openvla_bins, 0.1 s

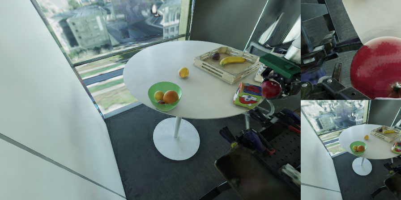R 566 -38 568, 8 69 72, -13 -71 70, 88. Camera 448, -8 -70 -71

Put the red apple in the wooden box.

128 128 128 128 128 128 255
